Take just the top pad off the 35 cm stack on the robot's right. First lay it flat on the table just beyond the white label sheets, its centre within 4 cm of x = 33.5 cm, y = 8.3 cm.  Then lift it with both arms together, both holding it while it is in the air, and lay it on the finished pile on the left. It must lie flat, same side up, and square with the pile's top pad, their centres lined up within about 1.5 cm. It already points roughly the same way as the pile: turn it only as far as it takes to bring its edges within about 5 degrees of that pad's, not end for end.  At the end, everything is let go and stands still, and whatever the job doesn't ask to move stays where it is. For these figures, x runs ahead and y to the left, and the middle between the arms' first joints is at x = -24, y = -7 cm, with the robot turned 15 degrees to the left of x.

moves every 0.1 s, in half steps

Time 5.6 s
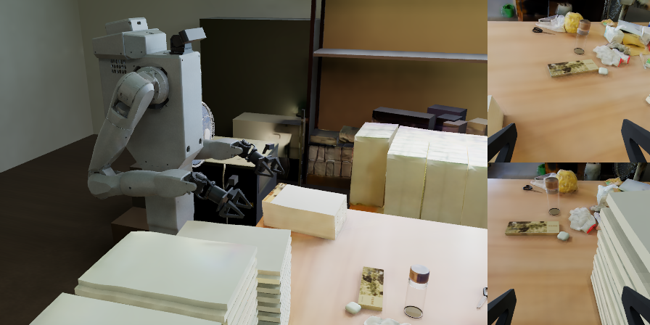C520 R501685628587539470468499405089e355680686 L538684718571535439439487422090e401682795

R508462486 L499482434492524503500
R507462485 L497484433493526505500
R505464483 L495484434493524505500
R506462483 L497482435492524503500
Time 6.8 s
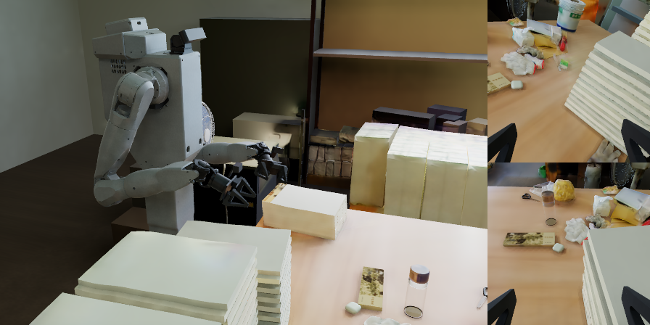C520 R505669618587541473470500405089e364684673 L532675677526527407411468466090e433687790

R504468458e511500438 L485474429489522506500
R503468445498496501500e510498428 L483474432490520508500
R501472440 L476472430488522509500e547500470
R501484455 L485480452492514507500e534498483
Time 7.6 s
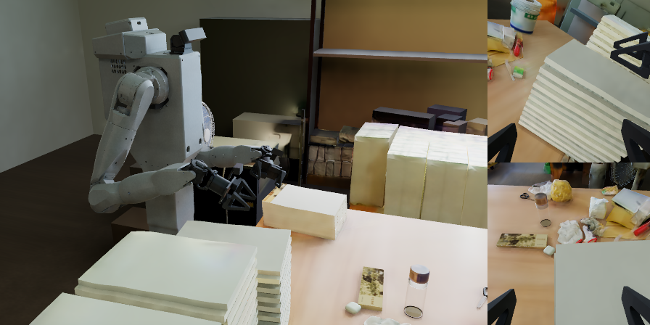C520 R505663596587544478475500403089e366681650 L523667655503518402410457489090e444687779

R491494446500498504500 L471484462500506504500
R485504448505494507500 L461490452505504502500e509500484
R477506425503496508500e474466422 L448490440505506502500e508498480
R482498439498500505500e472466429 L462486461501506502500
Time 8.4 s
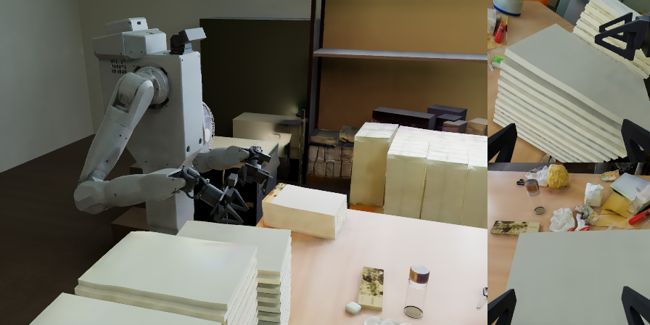C520 R498665577584552485479505402089e360672631 L507667637498528404411457489090e445687770

R475508462501498508500e460456444 L466496466509502497500
R470514466503494509500 L467504461515500494500
R464516454504498511500 L444508446518502496500
R473510461503500508500e468458459 L453498458508504499500e511496479
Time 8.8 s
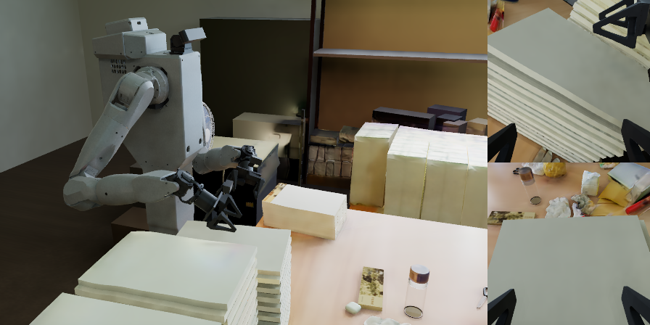C520 R493667570582557489481508402089e354665623 L498668629498537407409460486090e445687765

R475512473505498507500e462450454 L463500463509500497500e520496484
R465516468503496509500 L465512464518500491500
R460520459504498511500 L456516455522500490500
R471512468501500508500e469450462 L456502461511504496500
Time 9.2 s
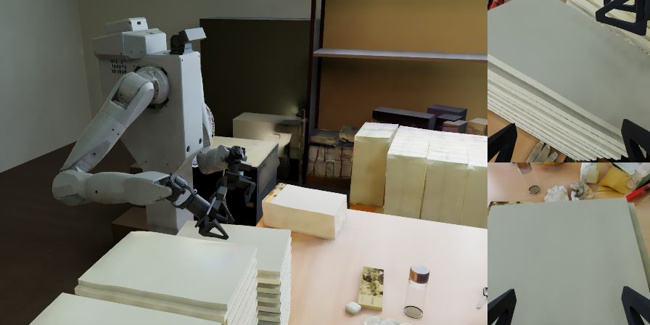C520 R487670564579561493482512402089e348657616 L489671620499548412408466482090e452685762

R474514475503498508500e466442459 L468500465513504495500e581480494
R468516476503496509500 L479512467518496491500e589474487
R465516468504498511500 L457516458520502491500e585470475
R471512472503498509500e475446467 L465506462516502490500
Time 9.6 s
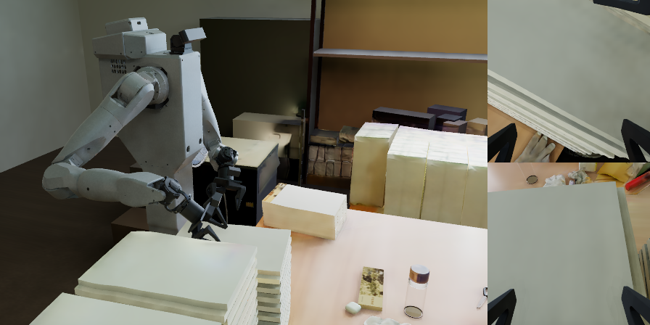C520 R481673560576565497483515403089e344649610 L482674614502559419406473478090e465681759

R477512483503498508500e474442465 L478498470511500494500
R479510484500498506500 L480498475509498497500e533482473
R484506485 L473504480508502497500e530484478
R488504490501500502500e485460478 L485498482505502496500
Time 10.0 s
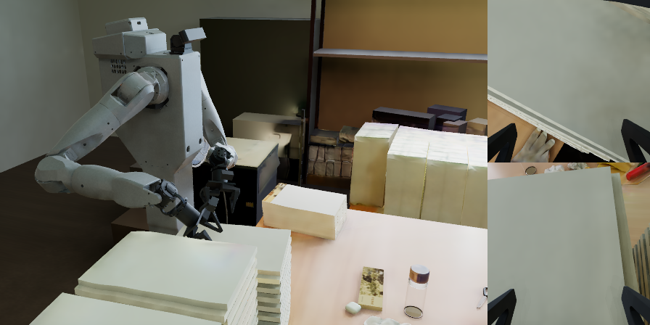C520 R478675557574567498483517403089e340642605 L478676610505564423405478476090e471678753

R489504493501498504500e484452474 L493496486
R488506491498498507500 L485502488504500499500e527484488
R494500489 L483504489e539480490
R493498492501500502500e493474486 L489498487504502499500
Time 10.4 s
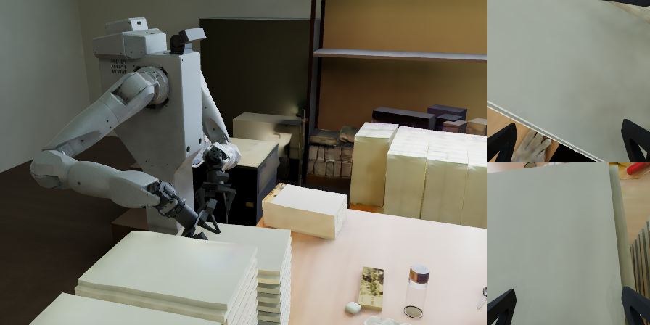C520 R476676556572569500483517403089e339636602 L475676607505566425405480476090e475675751

R493502492e492470484 L505496492
R492506495 L496502495e521488492
R498496494 L488500496e520488497
R501494497 L497494499
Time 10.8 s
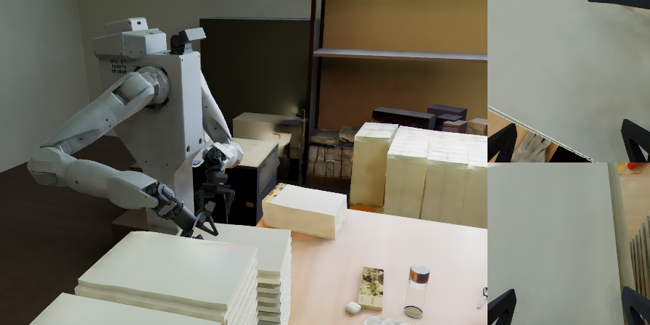C520 R475677556571570501483518403089e337634601 L474676606505567426405480476090e478674749

R502496499 L509496501
R502496499
R502494499
hold
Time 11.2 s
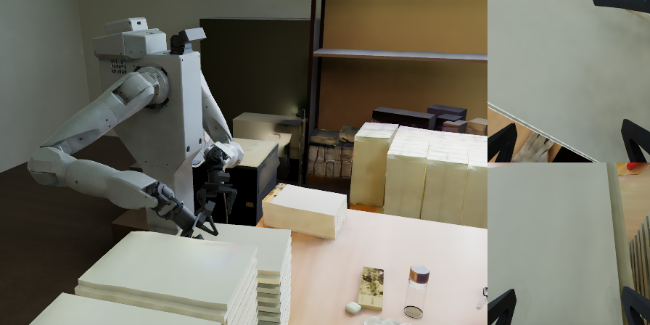C520 R475677556572570500483518403089e337633601 L475676606506567426405480475090e478674750

hold
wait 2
R499514492 L502516506
R498530482 L504532511
R495542481 L503544509e539484520
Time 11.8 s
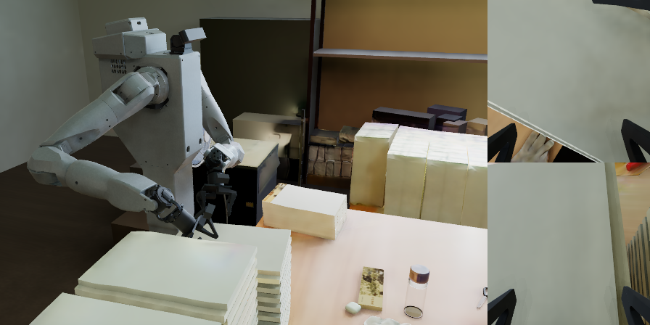C520 R474680554572570500483517403089e338633601 L474679607505566425405480475090e479673751

R496544482 L506546504e550476514
R501522491 L511524500
R502516493 L522510496
R502518495 L506520498e532480501
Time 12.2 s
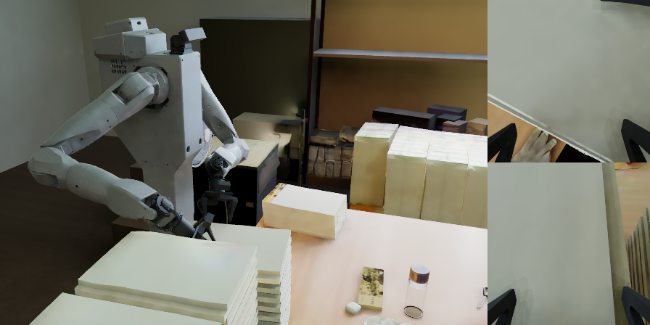C520 R474686553572570500483517403089e338633600 L475685607506566425405480475090e485671754

R502514495 L498520501e539476501
R497514497 L508514505506500498500
R495512498499500503500 L522506502
R492516496 L505512502e525484499
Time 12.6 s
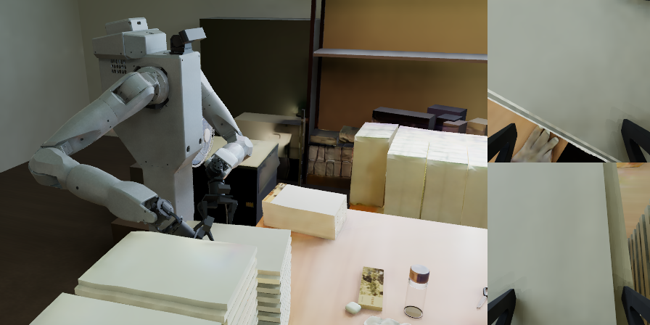C520 R474688553572570500483517403089e339634600 L475688608507567426405481474090e490668754

R492518496500500504500 L498516505504502500500e527480499
R490520497 L507516506506502498500
R488524496500502506500 L509518507506500498500
R488526496500502506500 L505516507
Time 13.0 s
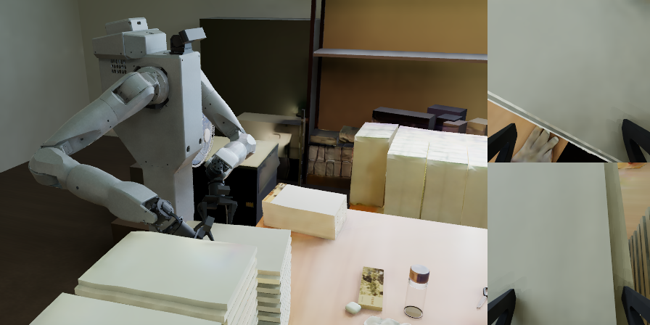C520 R474688553572570501484517403089e339633600 L476689608506568427405482475089e494665753

R488524496500502506500 L505516507e515488501
R488522496500502506500 L505516507e515488501
R488522496500504506500 L503518508
R488522496500504506500 L505516507
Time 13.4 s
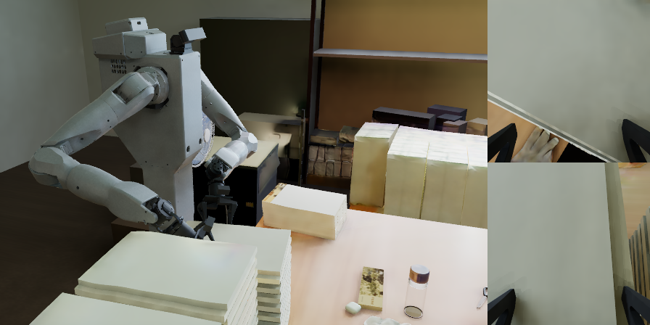C520 R474688553572570501484517403089e339633600 L476689608506567426405482475089e495664753

R488520496498502505500 L505514507
R488520496498502505500 L505514507
R488522496498502505500 L504514505
R488522496500502504500 L504512505
R496500495499502503500 L503496497500500500500
R505480496499502498500 L500484487496498501500
R504484505 L499486481
R504494516 L495490476e507488478
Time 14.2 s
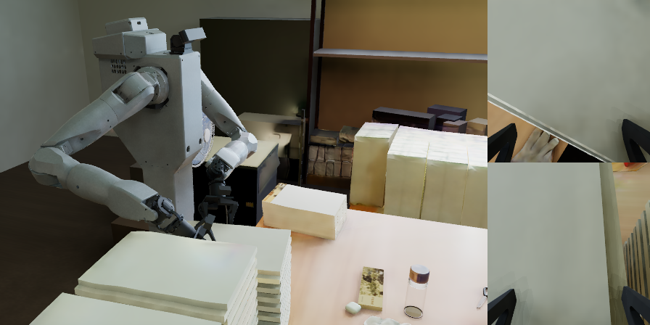C520 R475686552572569499483516403089e339633600 L476689607507567426405481474089e495664752

R504504522 L493492475e511484477
R501506521 L489494476
R502510516504498500500 L489496487498504501500
R501514515508494499500 L488494496494504502500
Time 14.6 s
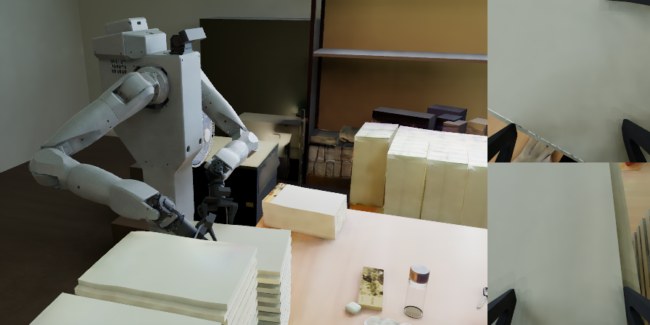C520 R475687554572569499483516403089e339634601 L476689604507567426405482474089e496662750

R502514516508494499500 L486496497494504502500
R501516521506496500500 L483496494495504504500
R503508525506496500500 L482494492495504504500
R503508526508496499500 L480492492495504504500
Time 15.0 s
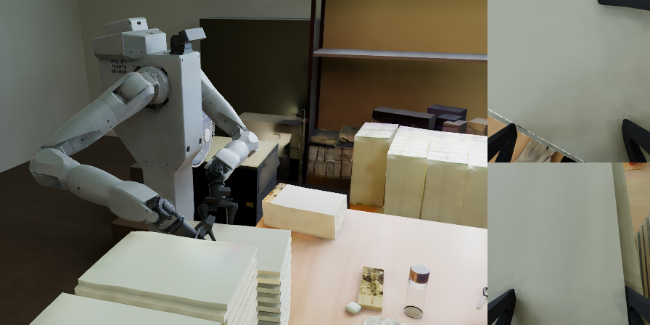C520 R475688554572569500484517403089e339634601 L476689604507566425405481475089e497662750

R505506543512492498500 L474484486493504505500e507492491
R509502559516488496500 L468476482492506507500e506492487
R511498571520486497500 L463470480490508508500
R513494581524484495500 L458462477488508509500
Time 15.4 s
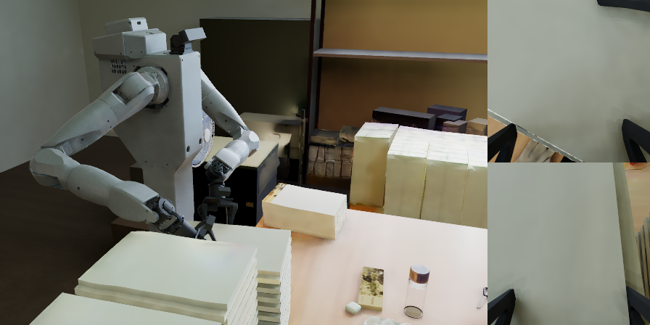C520 R475688555572569501484517403090e339634601 L476689604507566425405481475090e498661750

R515490588526482495500 L454456474488510509500
R516488596528480494500 L452454473487510511500
R521476592526482490500 L455442470484510510500
R526462588523482487500 L456430467483508506500
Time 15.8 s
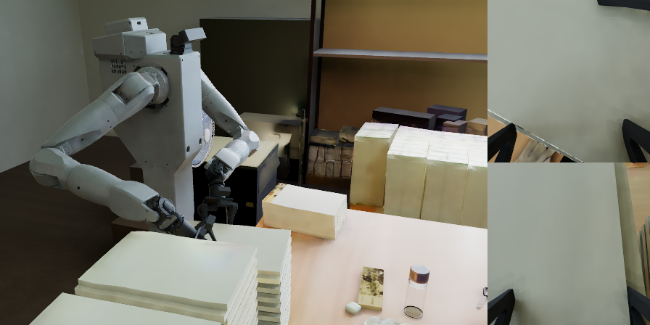C520 R475687555572570501484518403091e339634600 L476689605507566425405481475090e498661750

R526454588523480487500 L457424469484508508500
R526450588524480489500 L455418470484510508500
R525444587524482489500 L456410467484510508500
R524442587522482490500 L457402469483510506500
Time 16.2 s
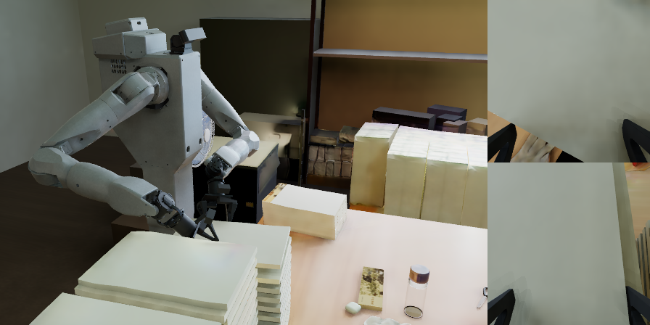C520 R475681556572569503485519403091e338633600 L476686605506568427405481474090e498661750

R523450585522482490500 L456408467483510506500
R520464584522482490500 L453416466481510507500
R518478583523482492500e496490495 L453428466482510509500
R518482583523482492500e496490495 L453434466482508509500
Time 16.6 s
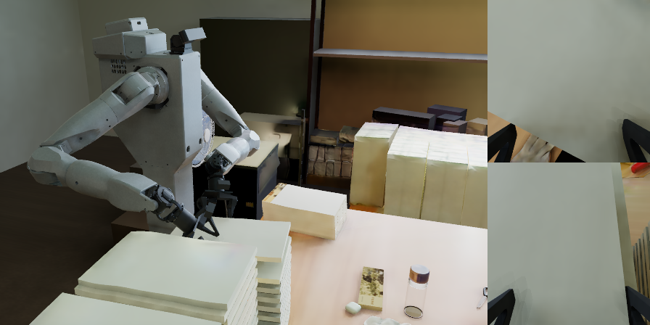C520 R475678556573568503485520403091e338633600 L476683606506568427405481475090e498661750

R518484585523482492500 L455434465482508509500
R520480584523482492500 L457432465481508507500e504488477
R520480584523482492500 L457432465481508507500e504488477
R520480584523482492500 L457432465481508507500
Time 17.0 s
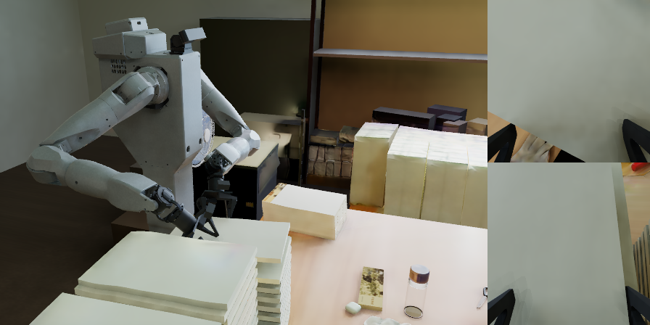C520 R475678556573569503485520403091e338632600 L475683606506568427405481474090e499660750

R522480583522482490500 L457432465481508507500
R521480582522482490500 L457432465481508507500
R524480600523484492500 L462430473481510507500
R528480617523484492500 L467430480481510507500
R534476639523484492500 L475430503484514508500
